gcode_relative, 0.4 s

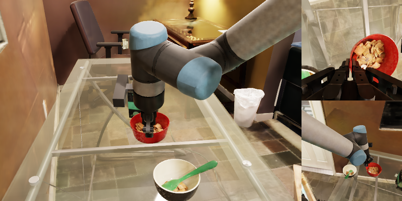R 511 -106 114, 9 -25 -96, 32 -91 27, 4. Camera 295 433 497, 33 -83 -45, -93 -37 0

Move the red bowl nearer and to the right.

G91 G1 X-80.1 Y-56.0 Z-16.7 A0.0 B0.0 C0.0 S0.4
